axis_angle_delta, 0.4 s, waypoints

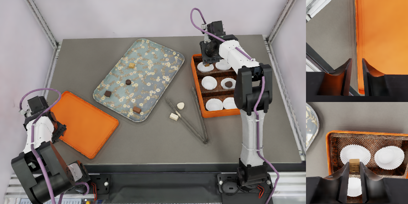R 540 -218 76, 52 6 -85, 14 -99 1, 22. L 186 431 54, 21 35 -91, 84 -55 -1, 23. Camera -166 6 951, 49 3 -87, 0 -100 -4

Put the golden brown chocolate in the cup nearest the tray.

right position: 0.7 -0.2 -1.5; rotation: 0.40 -0.78 0.47 1.7; gripper: 1.5
left position: 0.0 0.0 0.0; rotation: 0.13 -0.91 -0.38 0.2; gripper: 2.2
